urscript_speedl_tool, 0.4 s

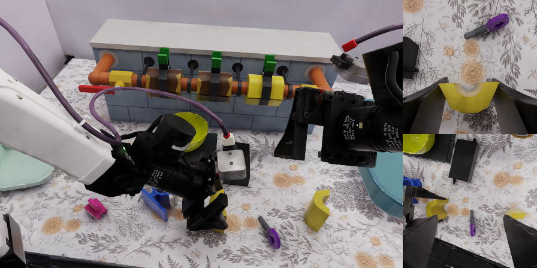R 185 329 310, -29 67 69, 95 26 14, 93. L 61 473 282, 86 51 -1, 0 -2 -100, 61. Camera 519, 3 69 72, 100 -4 0

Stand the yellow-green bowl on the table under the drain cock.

speedl(in_tool([0.013, 0.027, -0.032, 0.01, 0.01, 0.00]), a=5) # right
rq_move(1) # right
speedl(in_tool([0.051, 0.008, -0.040, -0.01, -0.05, 0.02]), a=5) # left
rq_move(197) # left
